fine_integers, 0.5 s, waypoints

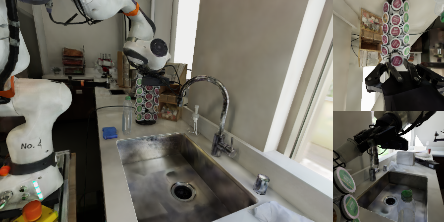R 521 280 338, 27 87 -42, -95 30 0, 49. Camera 155 -610 452, 46 83 -32, 89 -46 7
52119,27991,33844,-12373,16896,7936,4919

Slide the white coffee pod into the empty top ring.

52676,29473,33208,-12374,16916,7894,987
